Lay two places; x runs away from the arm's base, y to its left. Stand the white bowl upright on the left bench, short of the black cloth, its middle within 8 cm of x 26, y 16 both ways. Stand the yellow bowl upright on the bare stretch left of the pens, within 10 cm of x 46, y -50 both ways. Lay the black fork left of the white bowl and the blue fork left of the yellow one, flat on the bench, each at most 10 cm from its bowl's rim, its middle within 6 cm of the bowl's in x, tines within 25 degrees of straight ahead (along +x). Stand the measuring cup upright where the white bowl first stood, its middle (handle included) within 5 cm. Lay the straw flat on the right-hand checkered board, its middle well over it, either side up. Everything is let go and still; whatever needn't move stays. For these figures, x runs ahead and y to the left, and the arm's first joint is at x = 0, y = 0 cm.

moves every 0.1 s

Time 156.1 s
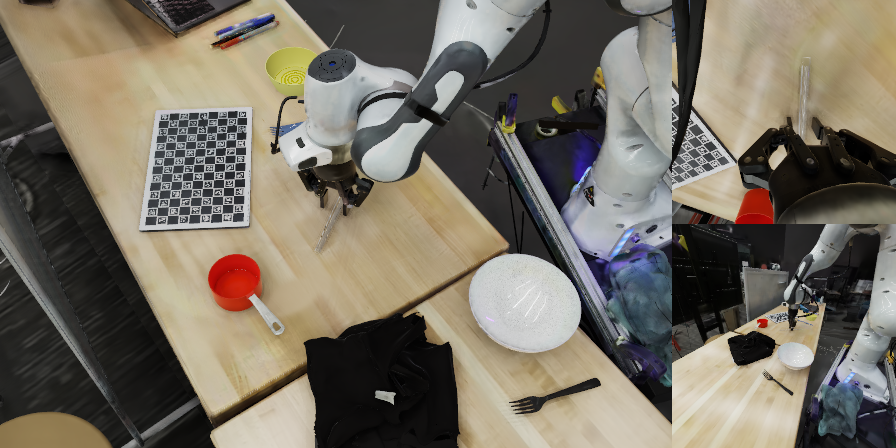C555 R502757435501600502592500461040e586612427

R499500497
R499501498498500501460
R500501499499499501460
R500501501499499500463
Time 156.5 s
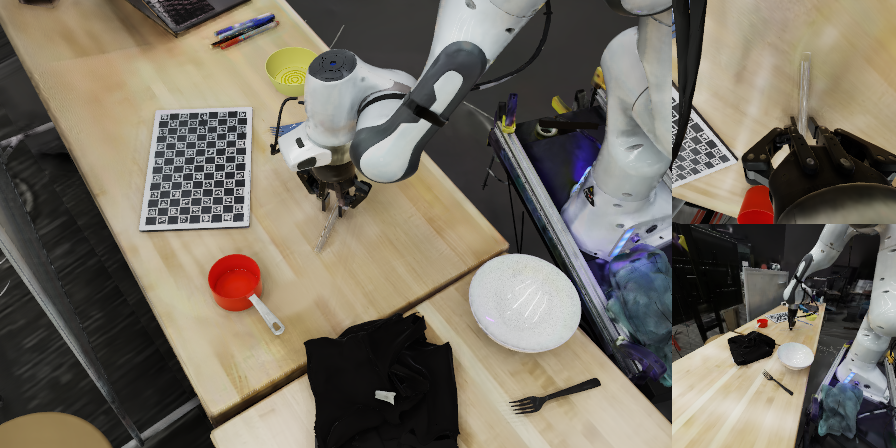C555 R501757434500600500592500460023e586612427

R501501502500499500472
R501494501500499500482
R501487500500499500491
R501475500500500500493
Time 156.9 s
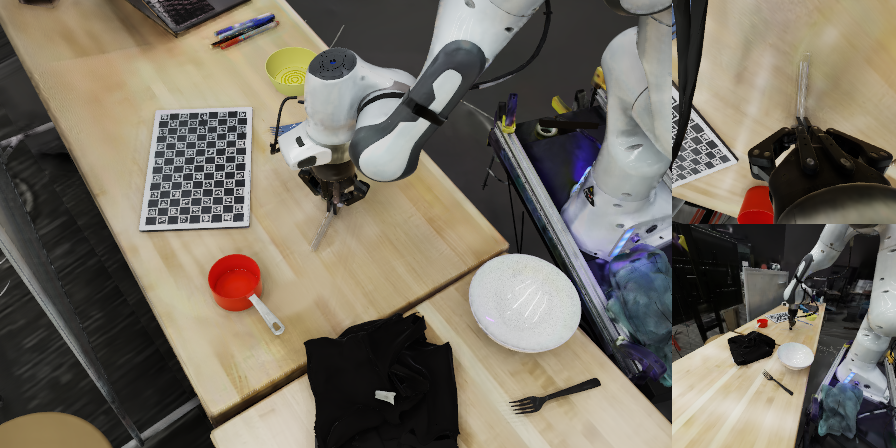C555 R501757434500600500592500461008e586612427

R502463500500500500493
R504458500500500499493
R506456501
R508467502
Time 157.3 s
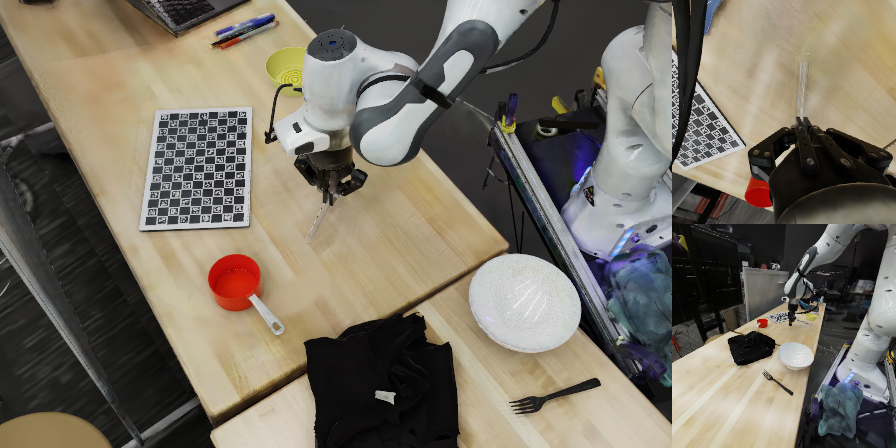C555 R499748433498600498593501463008e591609429

R509478503502502498493
R509488503502502497493
R510494503503502497493
R510496503503502497493
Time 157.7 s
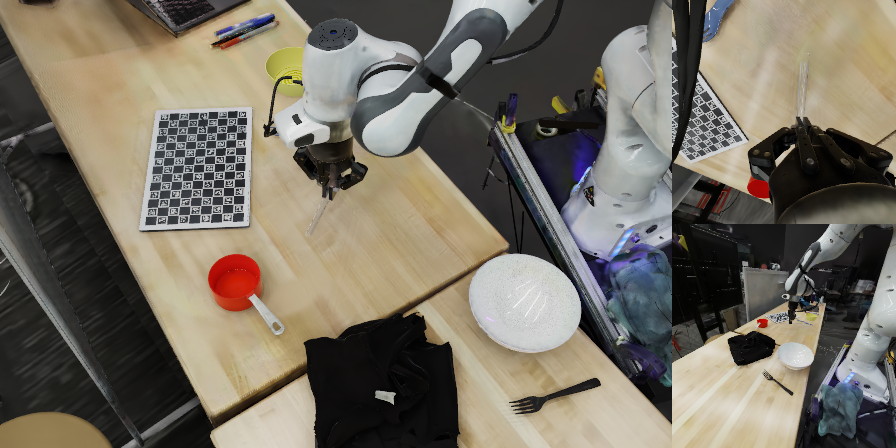C555 R499745433498600498593501463007e594608430

R509496503503502497493
R508495502502502498493
R505495500
R503496499
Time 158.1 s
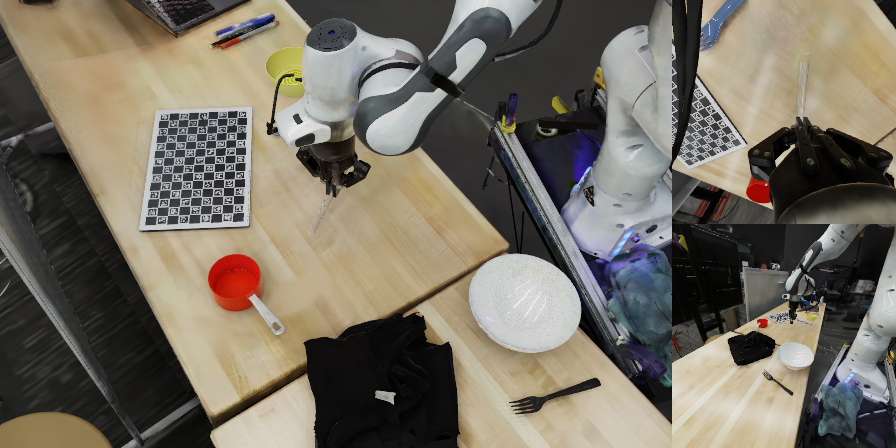C555 R501744434500600501592500461007e595607430

R503498499
R502500499
hold
hold
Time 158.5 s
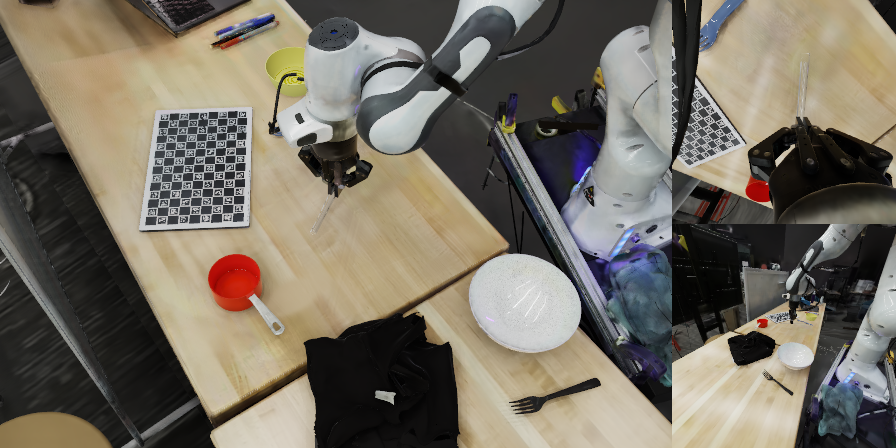C555 R502743434500600501592500461007e596607430

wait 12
R487499505
R476498511
R454498520
R437501528
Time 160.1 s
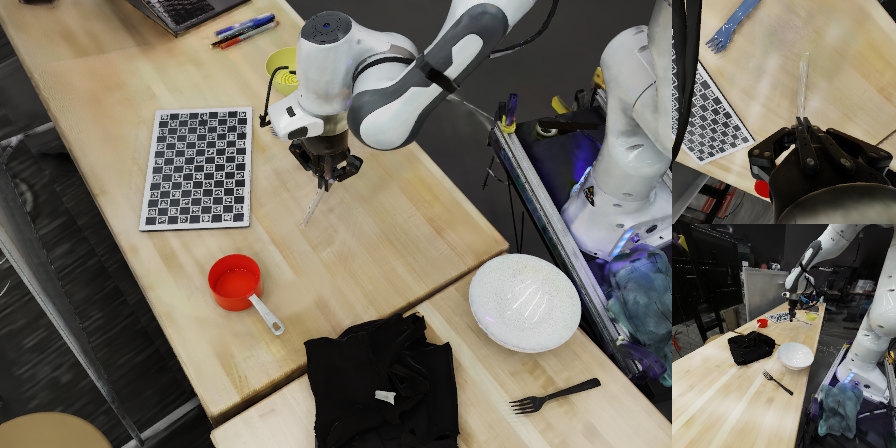C555 R495741437498600501592503460007e593608430

R423504534
R415508537498499497493
R410512537498498496493
R408515535498498496493
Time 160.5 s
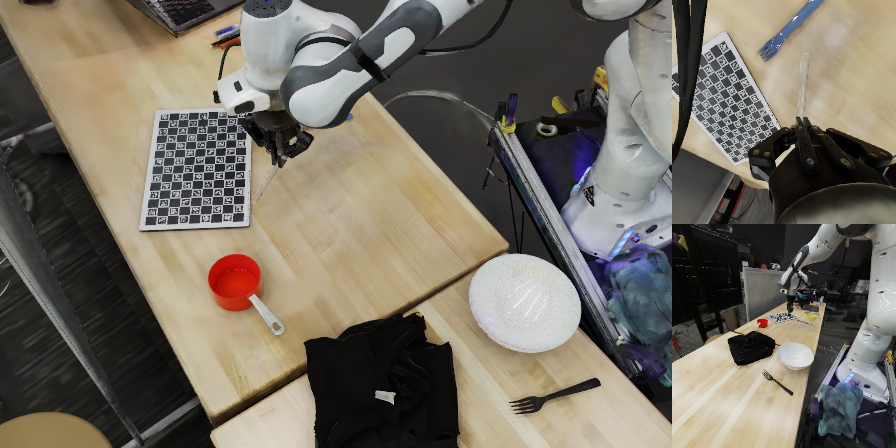C555 R473739449498600503591503459007e578617430

R409522531497498497493
R411527527497497497493
R426533520496497497493
R439538514496497497493
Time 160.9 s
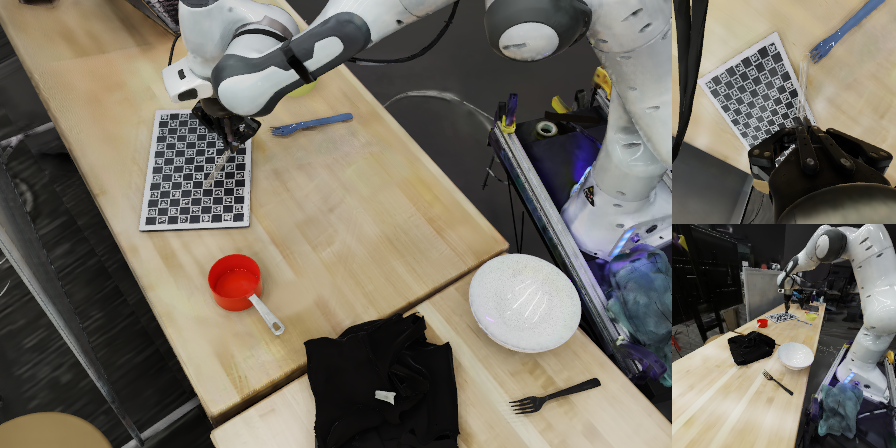C555 R451744459499600504591503459007e561633432

R458538505495497498493
R472535499495497498493
R483527495495498499493
R490520493494498499493
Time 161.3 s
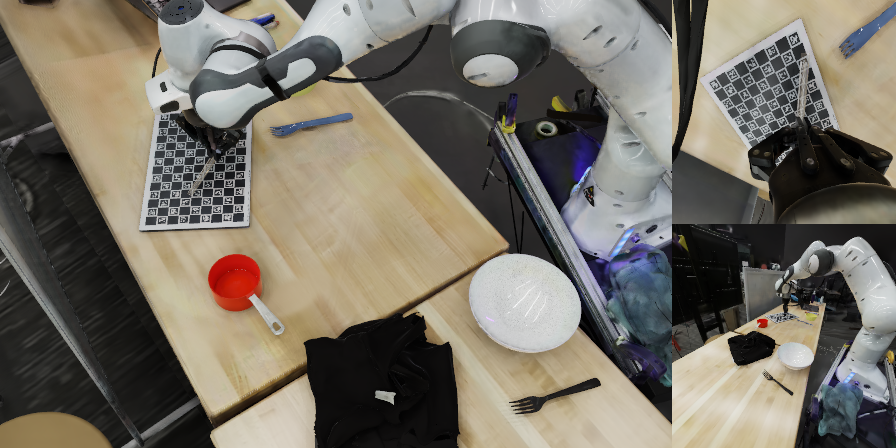C555 R444752462500600505592503460007e554644434

R494513492494498499493
R495508492494498499493
R497506492494498499493
R498506492494498499493
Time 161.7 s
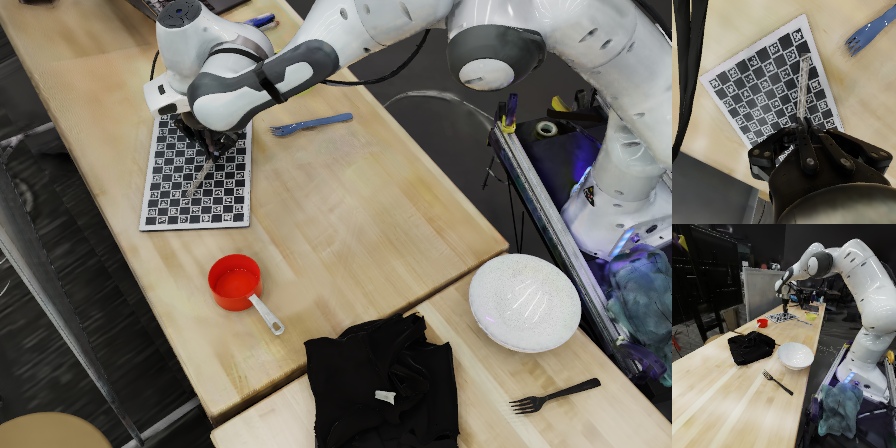C555 R443753462499600505592503460007e553646434

R499507492494498499533
R499507492494498499533
R499507494495498499532
R498505497497499499523
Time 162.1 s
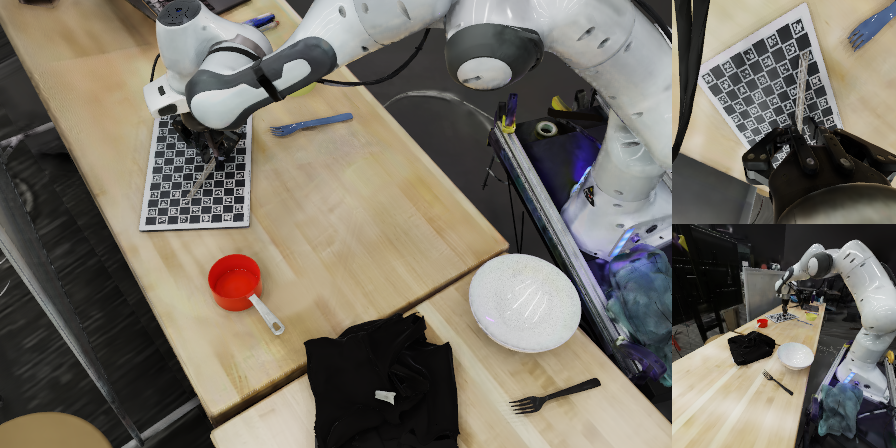C555 R443755460500600501592500461031e552646435

R498503499499500499514
R499501499500500500505
hold
hold
